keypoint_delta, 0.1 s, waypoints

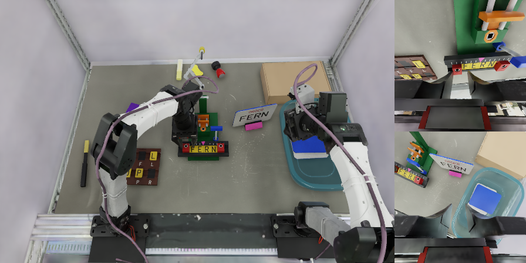R 277 760 437, -30 71 64, 90 0 43, 39. L -69 883 448, 9 100 1, 100 -9 -1, 40. Camera 959, -3 87 49, 100 4 0

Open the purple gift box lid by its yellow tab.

R499499501497502497505501502 L473478492510494518520500518
